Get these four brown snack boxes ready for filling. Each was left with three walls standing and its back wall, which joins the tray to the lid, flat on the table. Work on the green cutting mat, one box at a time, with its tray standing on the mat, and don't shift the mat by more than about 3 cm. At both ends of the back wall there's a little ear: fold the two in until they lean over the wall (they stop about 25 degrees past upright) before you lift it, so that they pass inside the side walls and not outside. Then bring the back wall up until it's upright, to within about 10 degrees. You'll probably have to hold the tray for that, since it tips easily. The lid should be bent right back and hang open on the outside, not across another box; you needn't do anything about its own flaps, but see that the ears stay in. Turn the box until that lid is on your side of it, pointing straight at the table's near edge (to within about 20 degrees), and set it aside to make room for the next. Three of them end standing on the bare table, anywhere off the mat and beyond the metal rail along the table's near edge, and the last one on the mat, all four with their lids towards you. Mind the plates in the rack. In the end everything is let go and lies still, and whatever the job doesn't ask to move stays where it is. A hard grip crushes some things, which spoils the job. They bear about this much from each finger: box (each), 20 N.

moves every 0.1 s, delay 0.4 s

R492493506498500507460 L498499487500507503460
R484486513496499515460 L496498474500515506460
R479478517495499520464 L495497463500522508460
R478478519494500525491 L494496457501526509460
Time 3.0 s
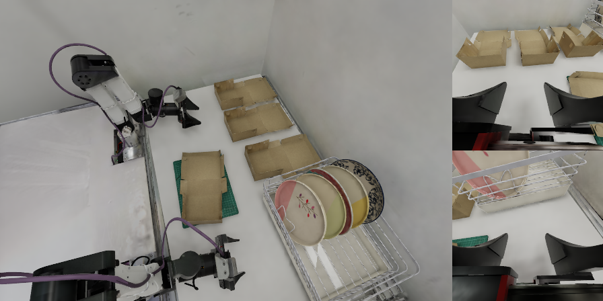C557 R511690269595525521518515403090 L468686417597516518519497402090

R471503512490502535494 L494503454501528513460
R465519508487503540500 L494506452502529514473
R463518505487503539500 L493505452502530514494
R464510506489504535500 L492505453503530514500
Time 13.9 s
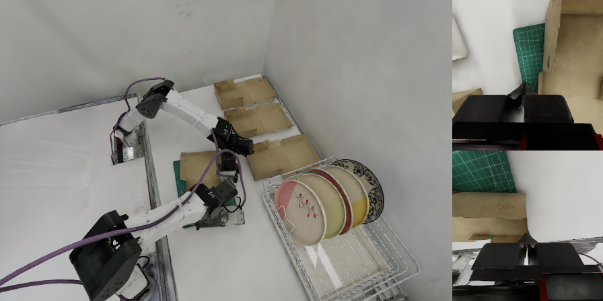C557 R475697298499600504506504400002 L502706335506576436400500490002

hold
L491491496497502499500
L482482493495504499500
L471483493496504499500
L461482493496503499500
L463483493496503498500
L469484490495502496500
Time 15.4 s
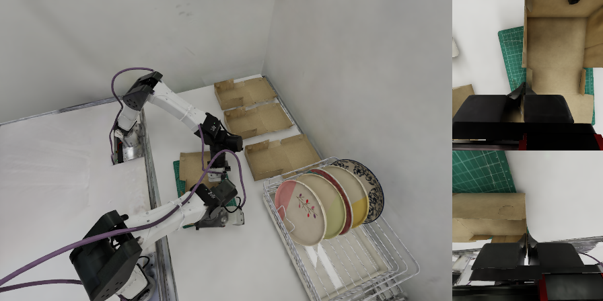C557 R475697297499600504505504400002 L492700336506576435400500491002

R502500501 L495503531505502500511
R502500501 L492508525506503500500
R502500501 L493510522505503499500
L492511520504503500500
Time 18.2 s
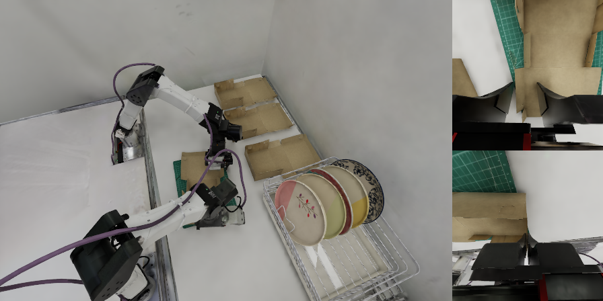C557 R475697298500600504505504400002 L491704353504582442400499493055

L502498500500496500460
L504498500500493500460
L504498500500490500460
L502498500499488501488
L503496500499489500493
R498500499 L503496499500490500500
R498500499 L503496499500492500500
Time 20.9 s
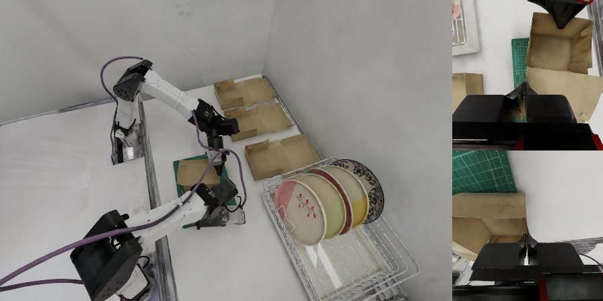C557 R476697298500600504506504400002 L492690339515561422402499480005

L504504496
L504504496
L504504497
L504504497
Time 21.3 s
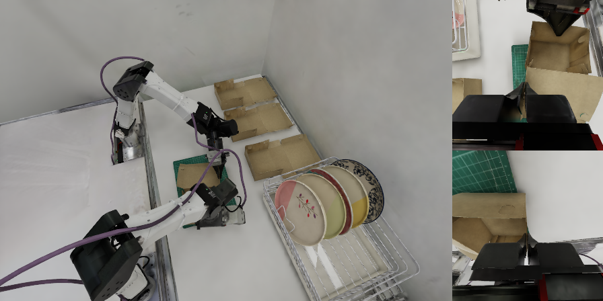C557 R476697298500600504506504400002 L492691337516556419402499480005

L503504497
L503504498
L503504499
L502503500
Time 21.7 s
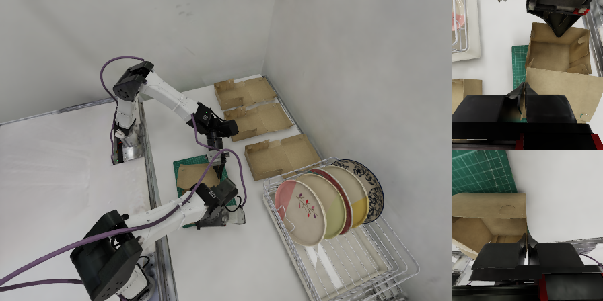C557 R476697298500600504506504400002 L492691336516556419402499480005

L502503501
L501503502
L501503502
L501503502
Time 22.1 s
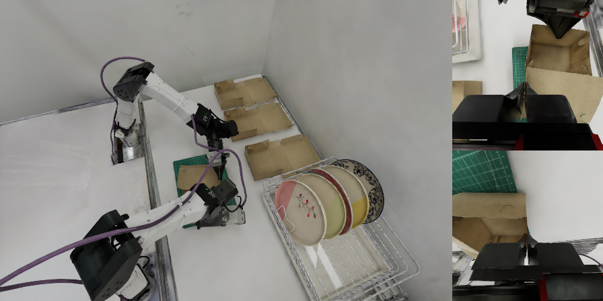C557 R476697298501600504505504400002 L493691335517555418402499480005

L501503502
L501503502
L501502502
L500502502
L500502501
L500502501
L500502501
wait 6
L500501501501500501524
L500501501501500501524
L498499500499500501519
L496489496497502499500
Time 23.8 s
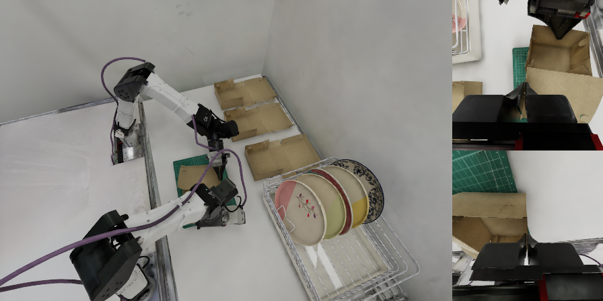C557 R476697298501600504505504400002 L493691335517554418402499480005

L496487495496503499500
L496487495496503499500
L496487495496503499500
L494475504499506499507
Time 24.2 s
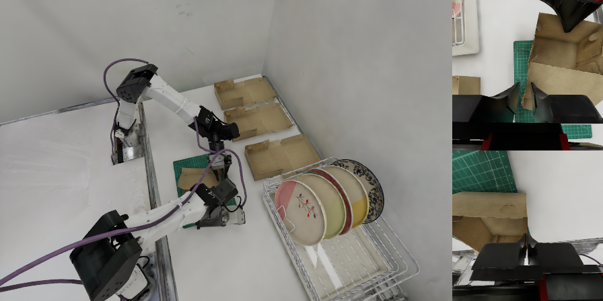C557 R476697298500600504505504400002 L494695337518559421403498477028

L494464514501510499507
L496464515502510498506
L497464523507507496500
L490471529513503498500
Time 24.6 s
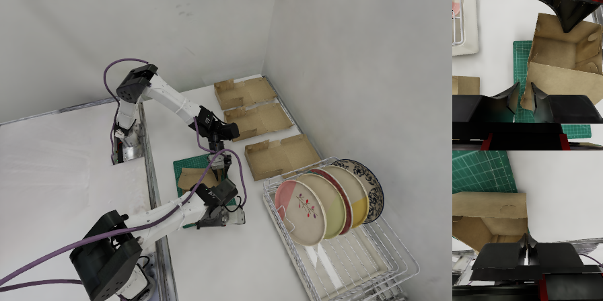C557 R476697298500600504505504400002 L493695337516558420403497477030

L489480524512502499500
L495484527516496497500
L499490529518491496500
L502496531521486496500
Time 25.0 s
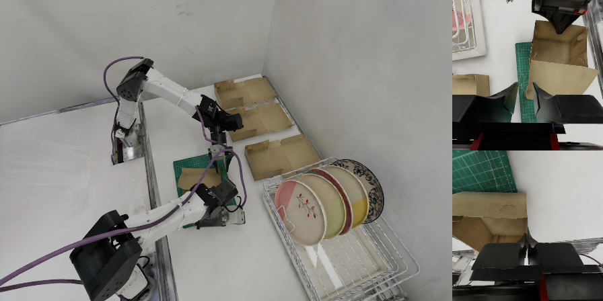C557 R476697298500600504505504400002 L493685342512561422401498483036

L504499531522483497500
L502504530522480499500
L502508528522479500500
R502486497500497500500 L501509527521479501500
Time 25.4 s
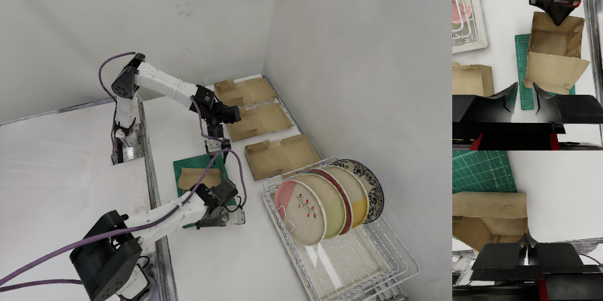C557 R476697298500600504505504400002 L492680348516569429402502480036

R504471494500495500500 L503506524521479500500
R505469495500494500500 L503504520517483500500
R516466493502488498500 L502503521517482500500
R527469491504481496500 L502501522517481501500
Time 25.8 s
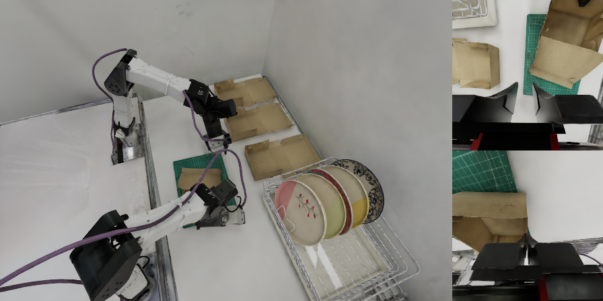C557 R475697298500600504505504400002 L493680357528581449407509464036

R533475486504476495500 L503499524519479501500
R536481485505472495500 L505497526520478501500
R536487484505469495500 L507498525520478502500
R537491484504468495500 L506503526520477504500
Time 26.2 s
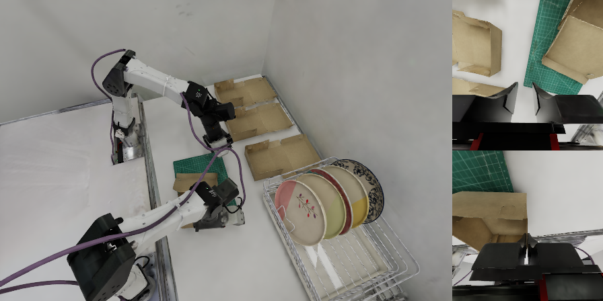C557 R475690293495600500514500401002 L493682362532588466413513452036

R538494485504468495500 L503509527520476506500
R539496485503467495500 L500512527521476508500
R539497485503467495500 L499510521508461507509
R540496484503467495500 L499507514496445503509
